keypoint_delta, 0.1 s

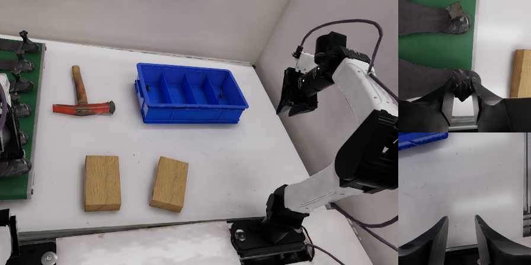R 414 510 667, -5 88 48, 100 0 10, 36. L -216 586 420, -9 71 69, 93 -18 31, 21. Camera 715, 22 69 69, 95 -30 0

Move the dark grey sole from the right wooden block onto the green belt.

R500500500495500500504500501 L494506504470493503509485516
